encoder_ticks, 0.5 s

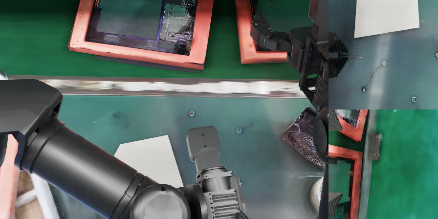R joints -15 -9 -2 -126 -11 79 4, 592 -231 158, 82 12 -56, 14 -99 0, 108. L joints -78 10 -110 -124 158 -39 80, 232 -88 34, 1 0 -100, 15 -99 0, 8. Camera 159 -3 869, 31 0 -95, 1 -100 0
1875,1944,2026,618,1924,2943,2092,108,1158,2167,792,637,3847,1609,2957,8

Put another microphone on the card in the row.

1875,1944,2026,618,1924,2943,2092,108,1025,2366,732,596,3727,2160,2713,4
